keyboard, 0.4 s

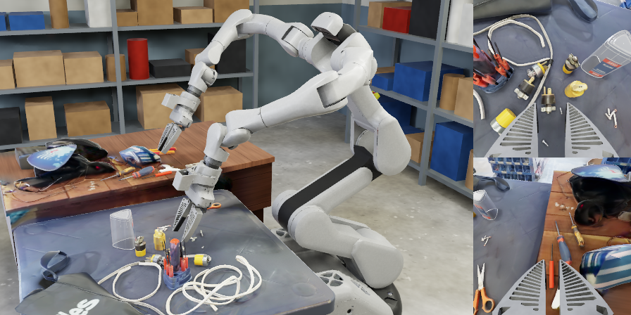R -286 681 1967, -47 82 -32, -55 1 83, 24. L -172 790 1483, -39 92 -7, -52 -16 84, 52. Camera 864, 0 34 94, 100 0 0

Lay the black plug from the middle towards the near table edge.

R> z2 L> f1 s1 q1 l1 x1
